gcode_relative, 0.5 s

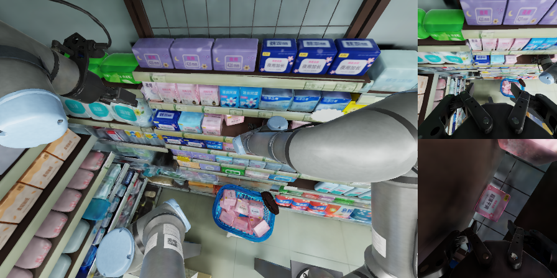R 754 -129 68, 99 7 -12, 7 48 87, 77. L 375 360 427, 47 -1 -88, -1 -100 0, 88. Camera 73 -4 764, 52 19 -83, 20 -98 -10

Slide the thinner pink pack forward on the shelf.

T1 G91 G1 X0.8 Y-5.7 Z0.0 A-0.1 B0.2 C-1.5 S76.9
